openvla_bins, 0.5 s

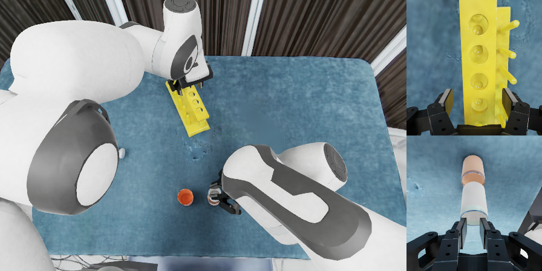R 34 143 700, -57 30 77, -2 93 -38, 19. L -43 -155 885, 2 39 92, -92 37 -14, 60. Camera 849, -2 -39 -92

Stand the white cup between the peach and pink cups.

128 128 128 128 128 128 57 128 128 128 128 128 128 180
